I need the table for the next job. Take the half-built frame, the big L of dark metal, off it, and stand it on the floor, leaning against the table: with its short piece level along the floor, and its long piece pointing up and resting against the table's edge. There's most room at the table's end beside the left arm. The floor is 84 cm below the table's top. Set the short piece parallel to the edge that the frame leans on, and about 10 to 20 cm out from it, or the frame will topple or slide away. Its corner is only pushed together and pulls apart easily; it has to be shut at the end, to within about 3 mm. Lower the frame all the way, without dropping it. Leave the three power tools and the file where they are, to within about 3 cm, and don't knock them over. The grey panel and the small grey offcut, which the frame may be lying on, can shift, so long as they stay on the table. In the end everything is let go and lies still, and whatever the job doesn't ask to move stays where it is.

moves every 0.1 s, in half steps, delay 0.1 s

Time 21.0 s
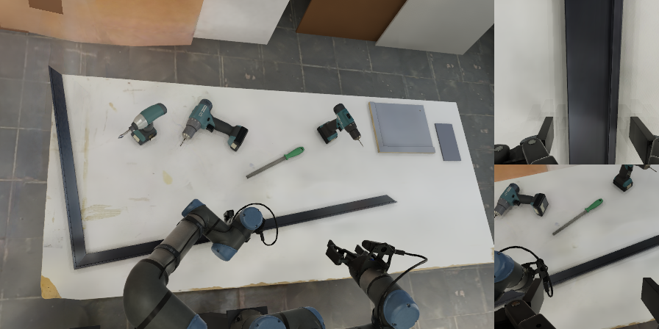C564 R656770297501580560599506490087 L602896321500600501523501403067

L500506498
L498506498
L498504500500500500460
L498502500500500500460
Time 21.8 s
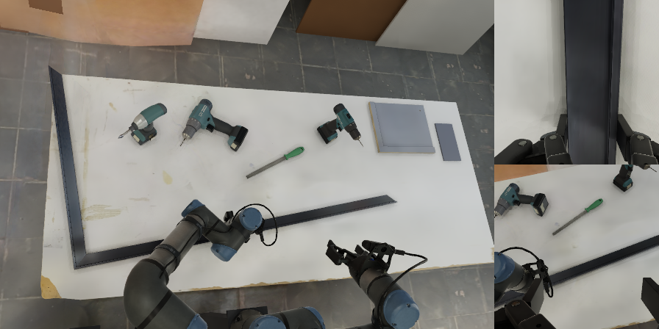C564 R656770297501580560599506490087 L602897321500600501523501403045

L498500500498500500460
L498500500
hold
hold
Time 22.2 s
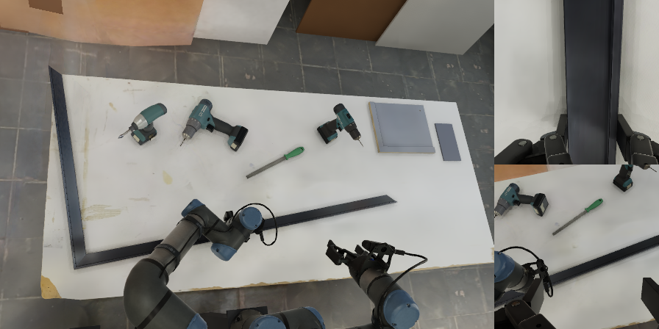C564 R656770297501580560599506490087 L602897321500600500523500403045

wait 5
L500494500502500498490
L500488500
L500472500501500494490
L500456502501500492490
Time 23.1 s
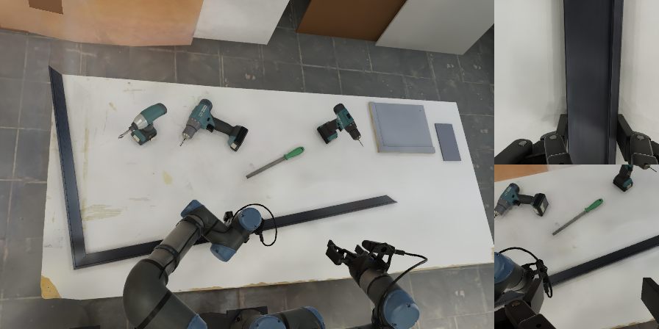C564 R656770297501580560599506490087 L602896320501600500523500403045

L498436502503500488490
L496426500505500486490
L494412501504500482490
L492404499506500479490
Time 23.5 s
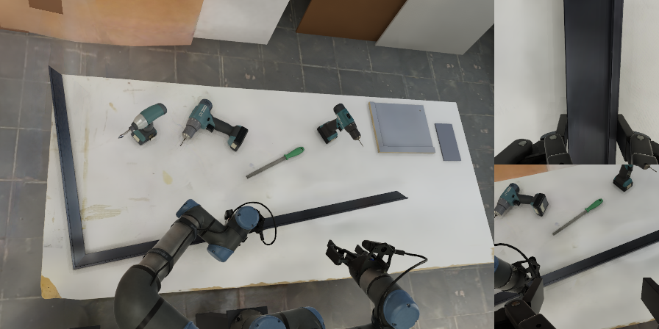C564 R656770297501580560599506490087 L601886320508600502523500403045

L486392499506500477490
L482386498508500477490
L478382498506500475490
L475384494508500475490
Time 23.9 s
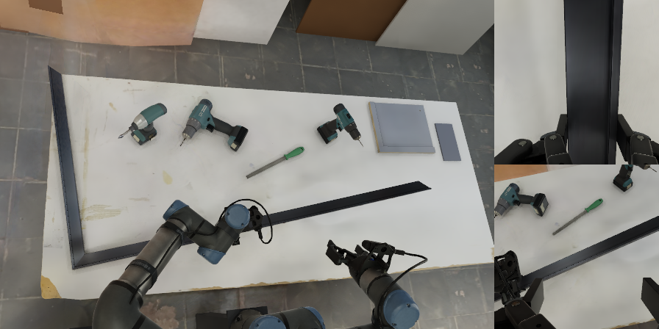C564 R656770297501580560599506490087 L598868320521598505524500403045

L469384493506500475490
L467386491508500477490
L463388491506500477490
L459390490508500475490
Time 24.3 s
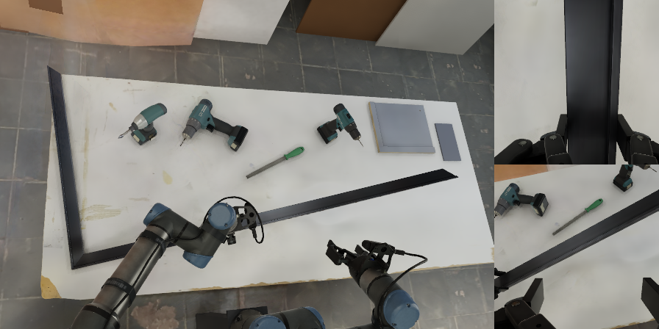C564 R656770297501580560599506490087 L593848318535593509524500403045

L455390490506500475490
L453392488508500477490
L449394488506500477490
L445398487508500477490
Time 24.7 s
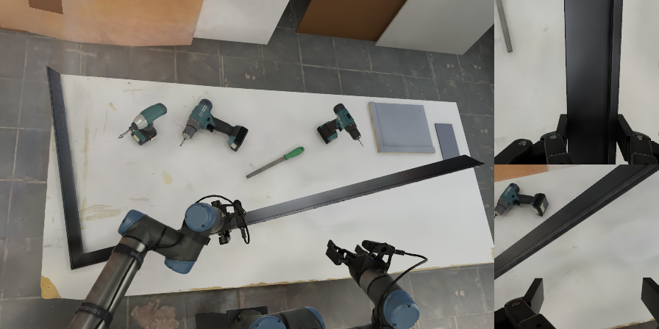C564 R656770297501580560599506490087 L585829316548587512524501403045

L440400485506500477490
L440402483508500477490
L436404483506500477490
L434406482508502477490
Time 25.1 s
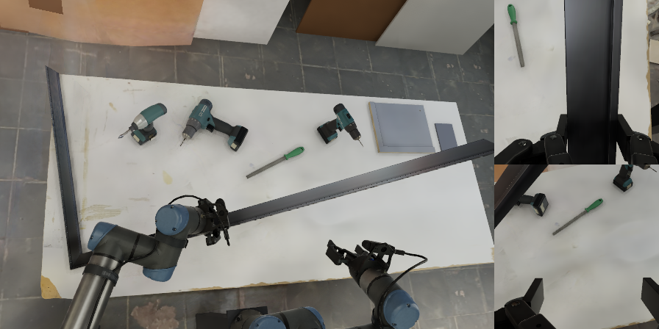C564 R656770297501580560599506490087 L574812314560578516524501403045

L428410482506502477490
L426414480508500477490
L424418481506500477490
L424418479508500477490
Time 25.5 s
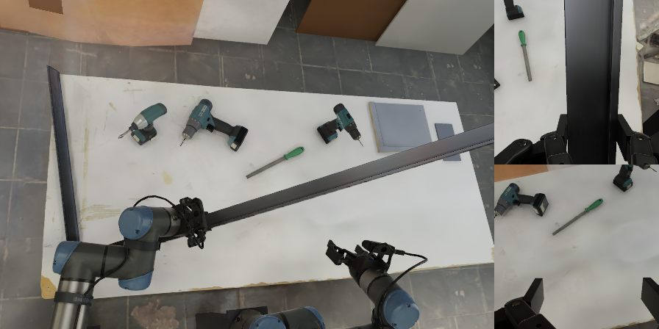C564 R656770297501580560599506490087 L560797311571568518524501403045

L424426481506500479490
L428430480508500481490
L434442484507500483490
L440448485507500483490
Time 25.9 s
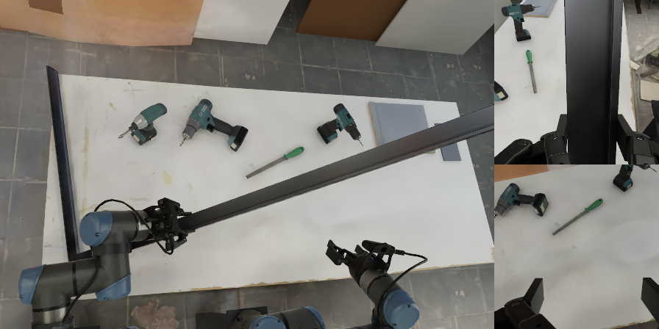C564 R656770297501580560599506490087 L546784307579558520524501403045

L451458486505500486490
L457462488505500490490
L467470491503500492490
L471476492503500494490
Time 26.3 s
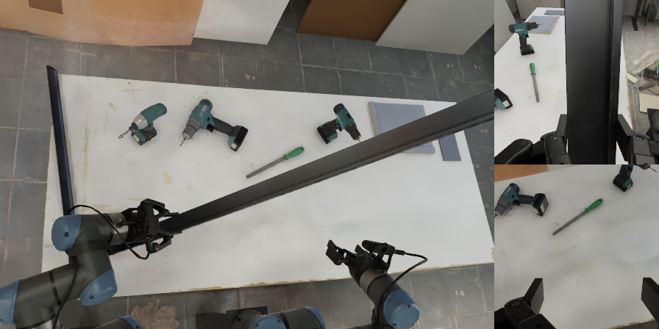C564 R656770297501580560599506490087 L537778305583551521524501403045

L473480492503500492490
L471480492503500494490
L473478494503500494490
L477480494503500494490
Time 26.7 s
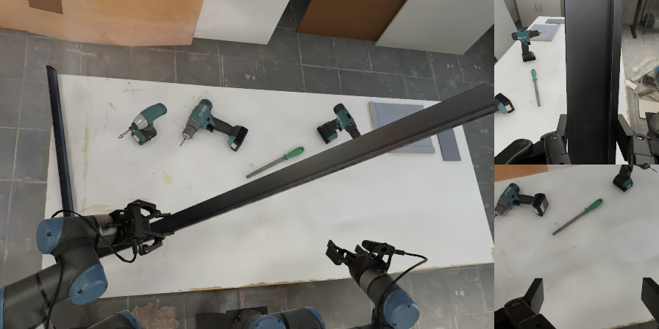C564 R656770297501580560599506490087 L532774303586547521524501403045

L475482494503500494490
L473482494503500494490
L471482494501500494490
L473482494501498494490
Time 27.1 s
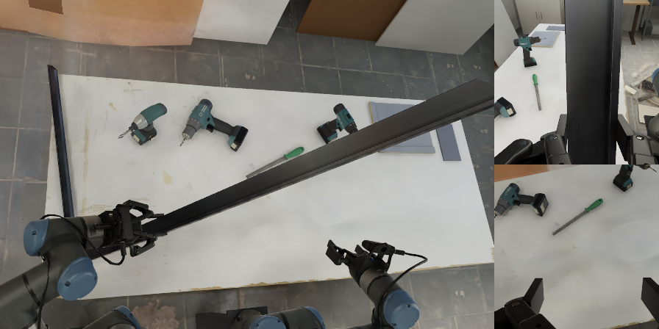C564 R656770297501580560599506490087 L527772302587543522523501403045

L473482492501498494490
L475484494503500494490
L475484494503500494490
L473484494503500494490
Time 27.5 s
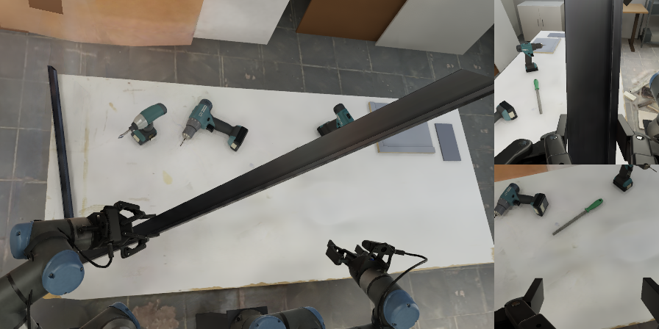C564 R656770297501580560599506490087 L522769301589540522524501403045

L471484492501500494490
L471484492501500494490
L471484492501500494490
L475486494504498496490
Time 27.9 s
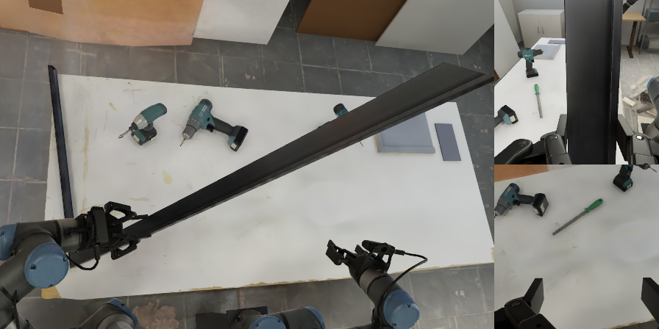C564 R656770297501580560599506490087 L517767300591536522523501403045

L475488494504500496490
L473488492503500494490
L471486492501500494490
L471486492501498494490
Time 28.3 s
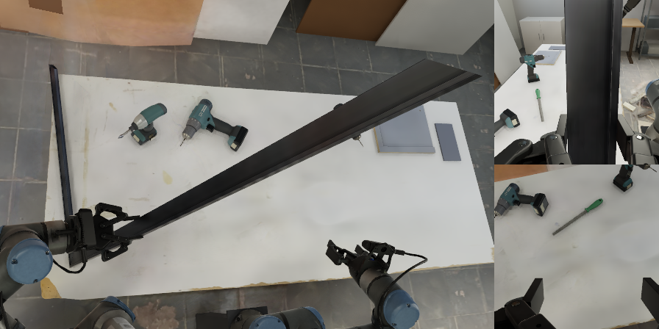C564 R656770297501580560599506490087 L512765299592532523523502403045

L471486492501500494490
L473488494503500494490
L473488494501500494490
L473488492501498494490
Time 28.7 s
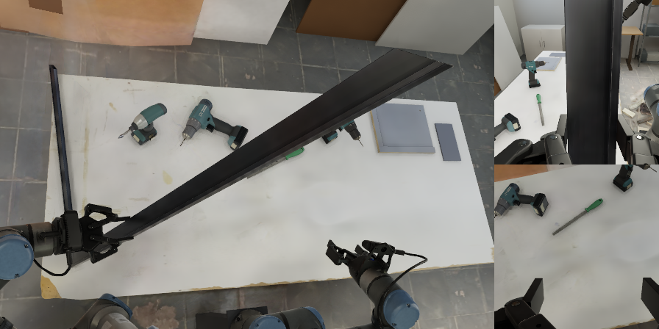C564 R656770297501580560599506490087 L507763297593528523523502403045

L471488492501500494490
L471488492503500494490
L471488492503500494490
L473490492
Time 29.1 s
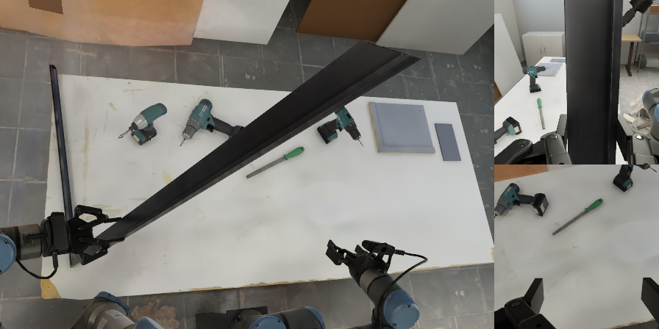C564 R656770297501580560599506490087 L501761296594524523524502403045

L475492492502500496490
L473492492501500494490
L471490492501500492490
L469490493501498494490
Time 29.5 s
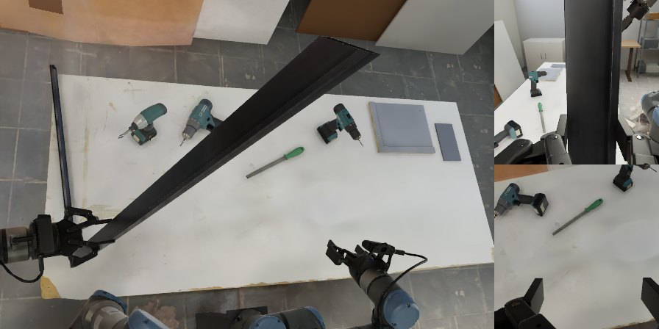C564 R656770297501580560599506490087 L496760295595520523524502403045

L471490492501500494490
L473490492
L473484492503500494490
L471478492505498494490
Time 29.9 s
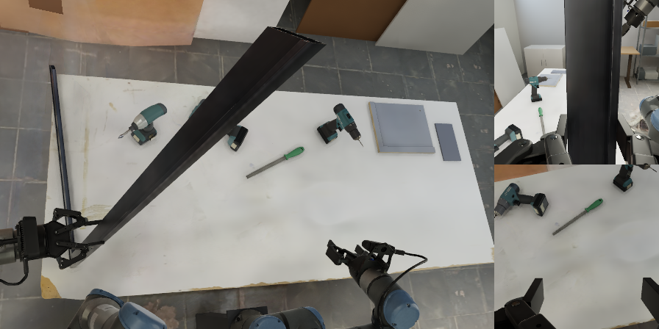C564 R656770297501580560599506490087 L490759293596517523523501403045

L467474493505498494490
L467472491506500495490
L467472491505500494490
L467472491507500493490
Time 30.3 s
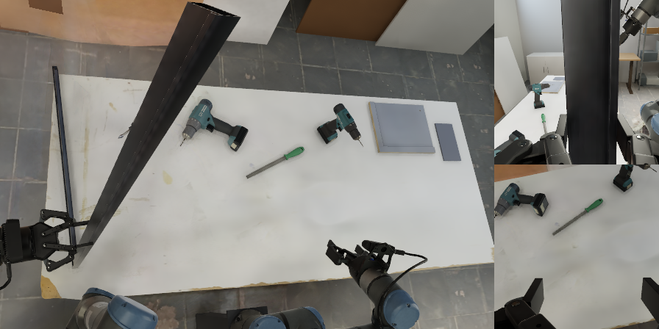C564 R656770297501580560599506490087 L484754292596512524524503403045

L467474493505500494490
L467476491506500495490
L471478492503500494490
L473480492506500495490
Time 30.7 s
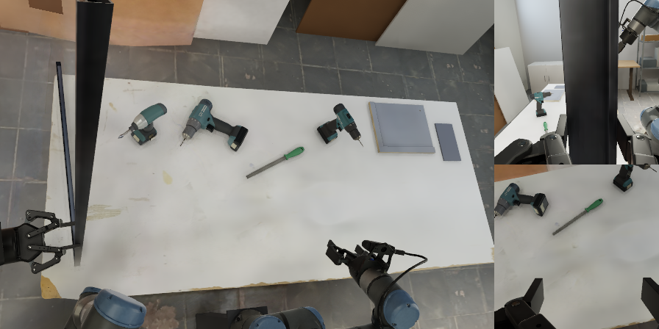C564 R656770297501580560599506490087 L478750290597507524524506403045

L480484496
L484486495504500498490
L492490497
L498494498
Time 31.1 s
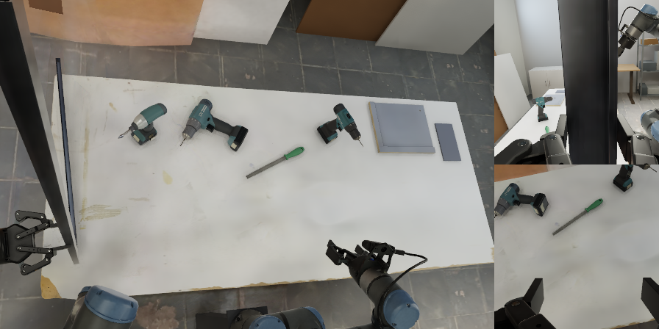C564 R656770297501580560599506490087 L474748289597505524524507403046

hold
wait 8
L494496503
L472488506500502500490
L441480513500504500490
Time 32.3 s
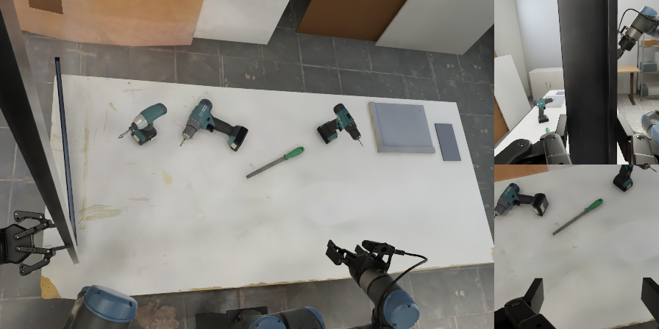C564 R656770297501580560599506490087 L473747289597504524524507403046

L411476520498508500490
L392476526498510500490
L378482531498512502490
L370492533498512502490
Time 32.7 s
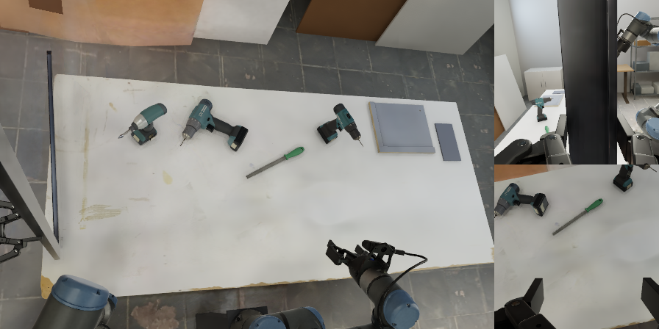C564 R656770297501580560599506490087 L457742293598505519519507402046

L371504535498512502490
L378516533498510500490
L392526530498510500490
L410530526498510500490
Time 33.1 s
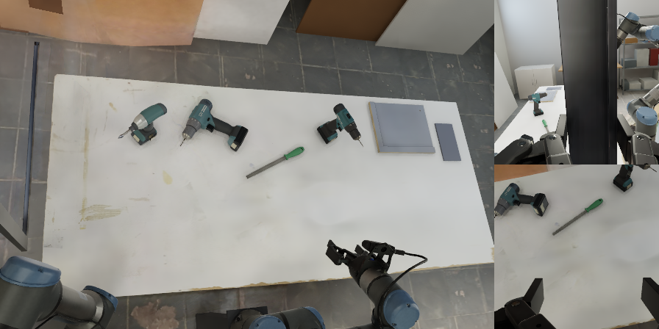C564 R656770297501580560599506490087 L435743299599507513512507401046

L433528520498508500490
L459520512
L482510504
L494504501
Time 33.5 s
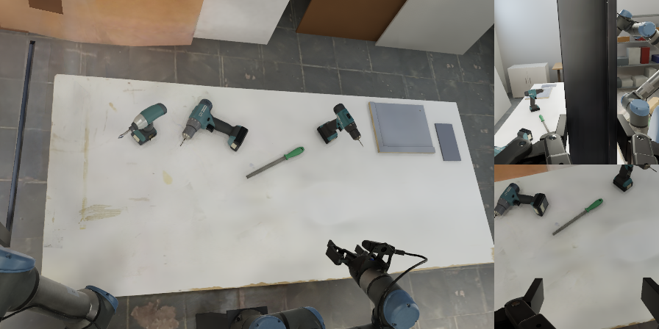C564 R656770297501580560599506490087 L424747302599507509508506401046

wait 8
L494506503
L481524510
L461552517
L444584527
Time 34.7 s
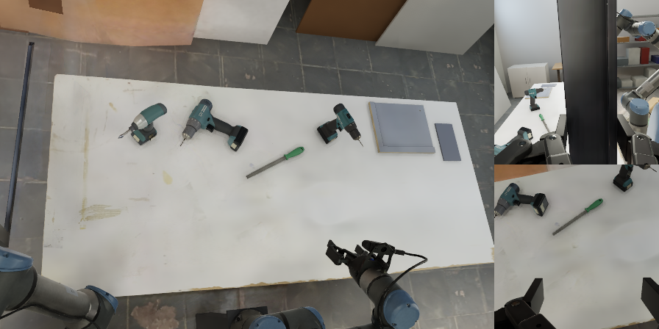C564 R656770297501580560599506490087 L421751303599507508508506400046

L429614536500500502490
L419642543
L412670546
L412696548
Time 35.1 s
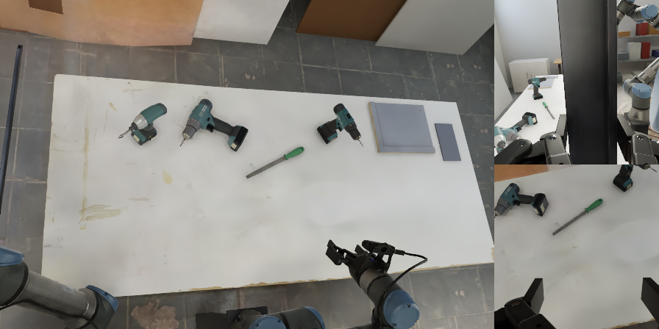C564 R656770297501580560599506490087 L407773310599508508508506401046

L416720548500500502490
L424740547
L435756542500500504490
L451770536
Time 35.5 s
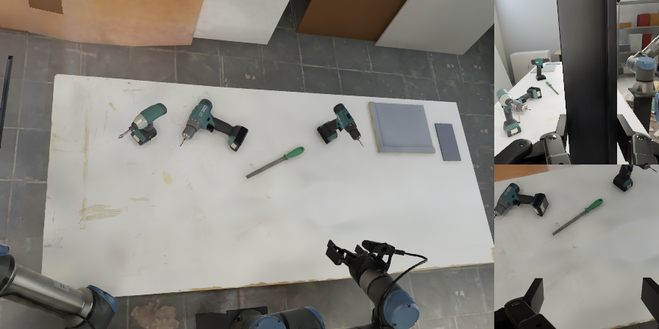C564 R656770297501580560599506490087 L392814318599509509508506401046

L470778529
L490782523500500502490
L511782515
L531776505500500504490
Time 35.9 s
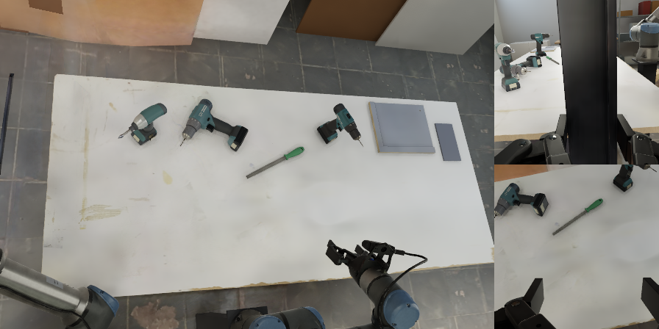C564 R656770297501580560599506490087 L387865323599511509508507401046

L548764496
L561750491
L573732486500500502490
L582712479
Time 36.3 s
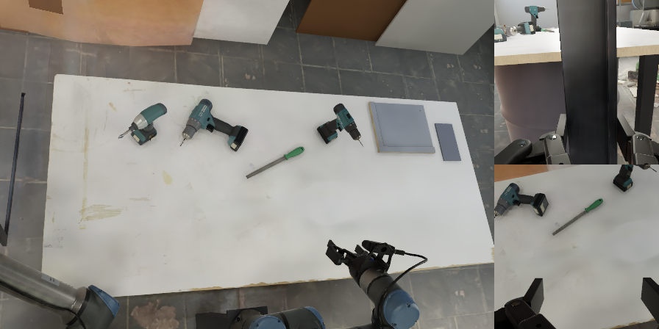C564 R656770297501580560599506490087 L396914322599512509508507401046

L586690474
L586666472500498502490
L582640475
L574614475
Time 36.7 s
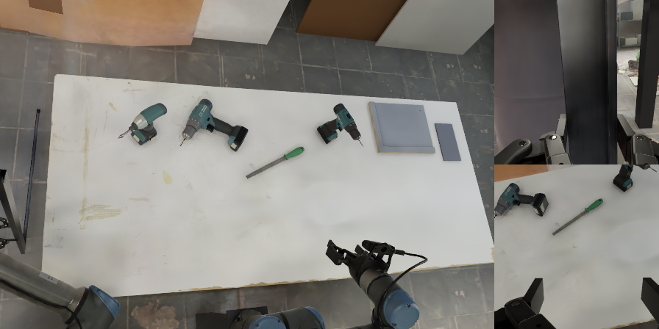C564 R656770297501580560599506490087 L411948317599514509508507401046

L562590478
L549564484
L529536491
L514514497
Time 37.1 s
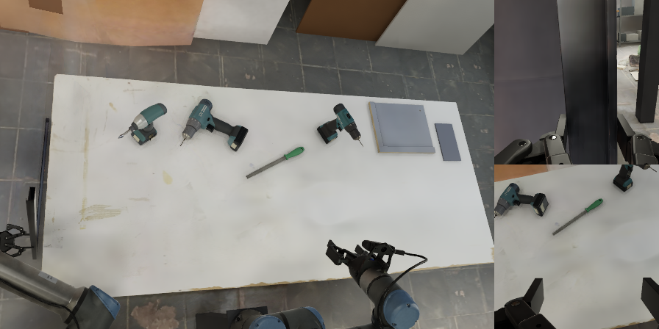C564 R656770297501580560599506490087 L422964313599514510509507401046

L504504502
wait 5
L500502502498500502490
L502504504
L502504504
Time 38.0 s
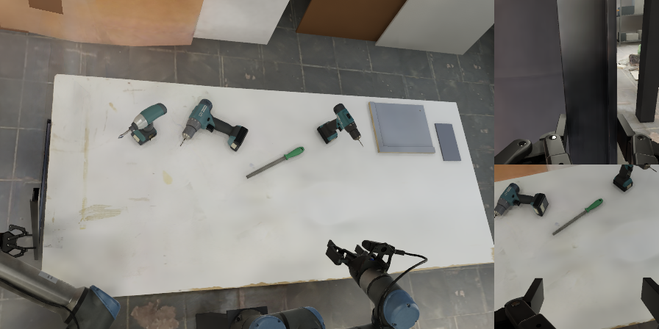C564 R656770297501580560599506490087 L423966313598515509509507401046

L500502504
L500504502
L500506504
L502506504498500502490
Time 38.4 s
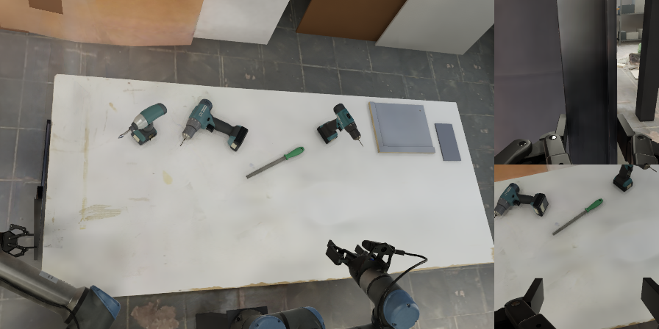C564 R656770297501580560599506490087 L423966314598515509509507401046

L500504504
L502504502
L498502504
L500504504
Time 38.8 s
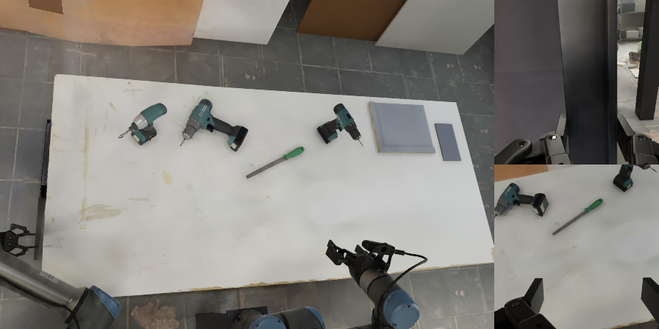C564 R656770297501580560599506490087 L424967314598516509508506401046

L502504502
L502504502498500500490
L502504502
L502506504
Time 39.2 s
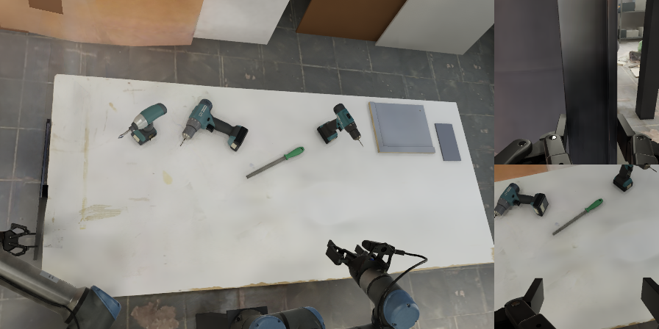C564 R656770297501580560599506490087 L424968315598516509508506401046

L502506502
L500500500
L500500500
L500498500
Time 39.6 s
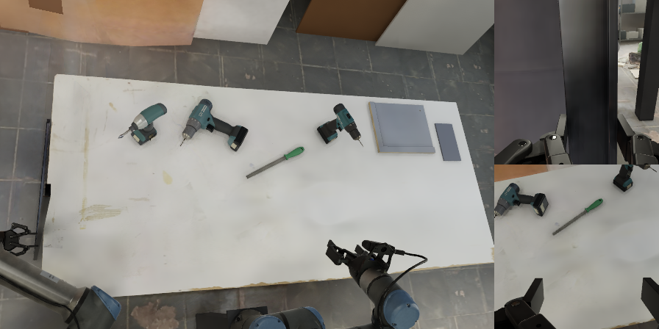C564 R656770297501580560599506490087 L424968315598516509508505400045

hold
hold
hold
L498498500500500500540
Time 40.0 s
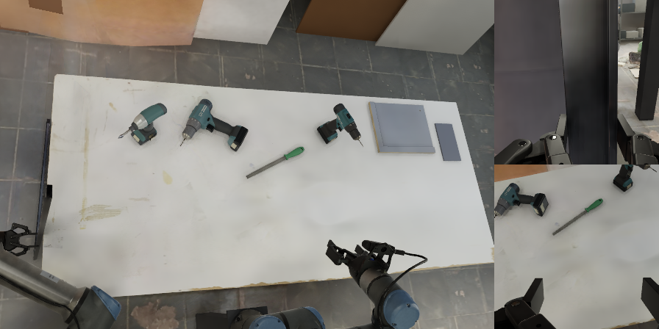C564 R656770297501580560599506490087 L424968315598516509508505400045

L498498500500500500540
L498498500500500500540
L498500500500500500535
L498500500500500500524
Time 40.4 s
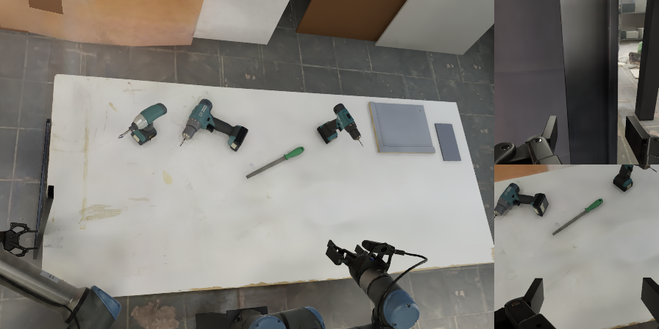C564 R656770297501580560599506490087 L424967315598516509508505400070

L500500500500500500512
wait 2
L492494499
L484488499
L464474497
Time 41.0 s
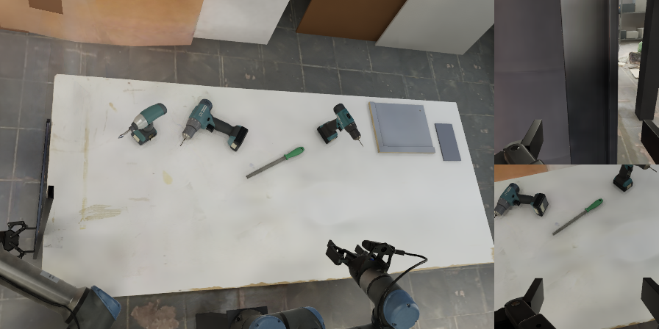C564 R656770297501580560599506490087 L424967315598516509508505400087

L451464496
L435452496
L429448496
L431450496
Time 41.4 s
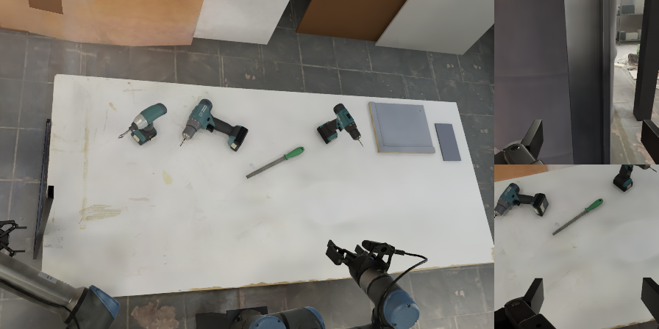C564 R656770297501580560599506490087 L414960315598516509508505400087

L439454495
L466472497
L484488497
hold
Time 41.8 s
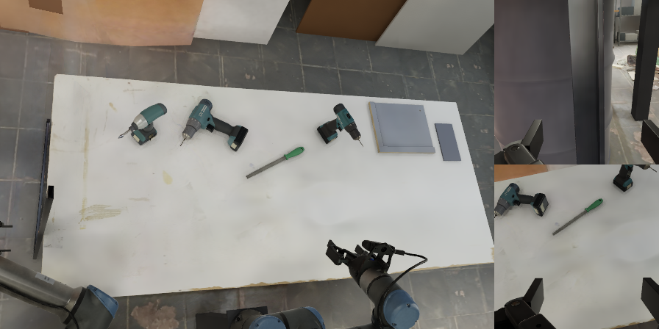C564 R656770297501580560599506490087 L405953314598516509509505400087

hold
hold
hold
hold
